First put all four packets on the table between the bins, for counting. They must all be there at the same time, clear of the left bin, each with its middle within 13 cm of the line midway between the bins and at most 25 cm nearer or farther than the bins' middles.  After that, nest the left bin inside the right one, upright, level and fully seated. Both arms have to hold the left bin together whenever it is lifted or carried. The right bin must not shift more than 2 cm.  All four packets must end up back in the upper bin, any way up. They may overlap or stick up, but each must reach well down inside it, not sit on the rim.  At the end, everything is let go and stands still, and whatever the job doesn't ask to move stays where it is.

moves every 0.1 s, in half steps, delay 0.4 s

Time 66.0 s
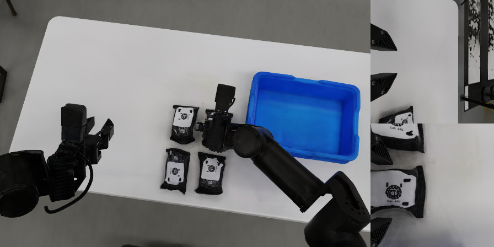C572 R532779337507594534598500481083e581693256 L451730326510571570599500486036e374654243

R500500500500500500460
R502504500500500500460
R502504498500500500460
R502504498500500500460
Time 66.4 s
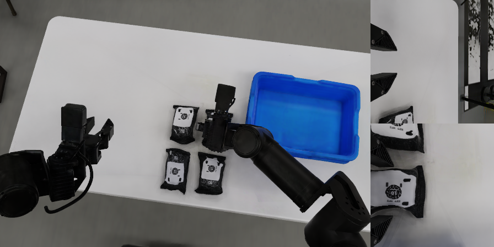C572 R532778338506594534598500481061e581693256 L451730326510571570599500486036e374654243

R502504498
R502480498
R502456498
R500416502500496500490
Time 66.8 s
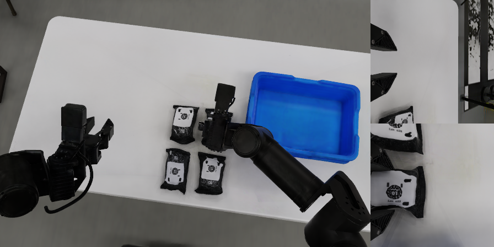C572 R531778338506594534598500481060e582692257 L451730326510571570599500486036e374654243

R499386506502494502490
R500374512504494501490
R500376508502494502490
R498400509
R500424510
